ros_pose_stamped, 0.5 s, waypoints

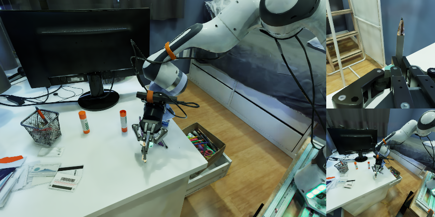R 443 348 92, -61 74 -28, 77 64 2, 9. Camera 111 608 579, 57 -56 -60, -67 -74 6
pose: {position: {x: 0.4429, y: 0.3482, z: 0.0915}, orientation: {x: -0.334, y: -0.726, z: -0.264, w: 0.539}}
gripper: {position: 0.0094}

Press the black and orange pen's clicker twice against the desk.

pose: {position: {x: 0.4528, y: 0.3516, z: 0.1041}, orientation: {x: -0.257, y: -0.846, z: -0.204, w: 0.419}}
gripper: {position: 0.0001}
